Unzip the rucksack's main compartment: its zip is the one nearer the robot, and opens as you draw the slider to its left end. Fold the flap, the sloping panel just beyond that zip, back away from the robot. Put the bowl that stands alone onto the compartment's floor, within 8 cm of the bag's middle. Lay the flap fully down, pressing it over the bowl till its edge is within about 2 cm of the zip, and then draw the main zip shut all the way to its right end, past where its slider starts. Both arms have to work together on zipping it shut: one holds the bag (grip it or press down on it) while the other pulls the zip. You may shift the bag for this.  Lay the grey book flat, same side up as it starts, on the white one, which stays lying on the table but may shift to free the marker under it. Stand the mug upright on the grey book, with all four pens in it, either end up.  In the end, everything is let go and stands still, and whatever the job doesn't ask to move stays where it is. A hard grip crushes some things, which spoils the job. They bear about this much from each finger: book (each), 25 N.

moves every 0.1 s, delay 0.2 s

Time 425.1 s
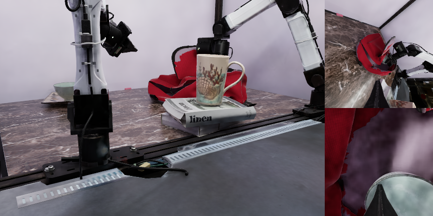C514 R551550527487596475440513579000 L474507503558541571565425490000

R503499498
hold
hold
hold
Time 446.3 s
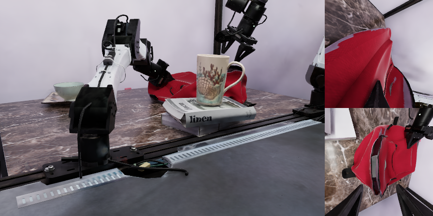C514 R559516515462588528452455575070 L509542555571541558549413502000

hold
hold
hold
R490498513506500505500 L499491500502500500500
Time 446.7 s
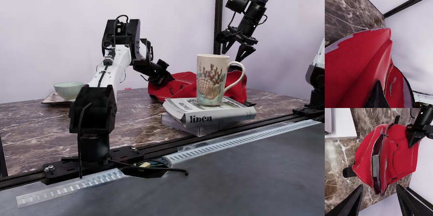C514 R559516515462588528451455575070 L509542555571541558549413502000

R481495526512500510500 L499483500
R481495525512500510500 L499483500503499500500
R485498524508499506500 L500474500504499500500
R488500518503498502500 L500465500506499500500
R488501520501497499500 L499458500506499500500
R485500521499497497500 L499449500508499500500
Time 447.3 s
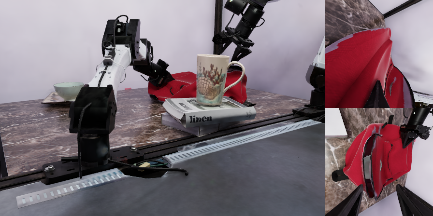C514 R557516521458584534454448572070 L509542555571541558549413502000

R479490524500497498500 L499450500508499500500
R477482525 L499449501508499499500
R475478527502497501500 L500450501509499499500
R474478529502498502500 L500450501509500499500
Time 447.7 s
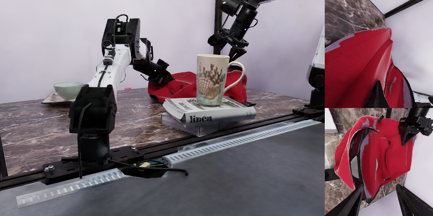C514 R551515530461585534453450572070 L509542554570542557549413503000

R479483523502498501500 L500450502509500499500
R477485525503498502500 L500450502509500499500
R476485526504498503500 L500450502510500499500
R477486525504499504500 L501451503511500498500
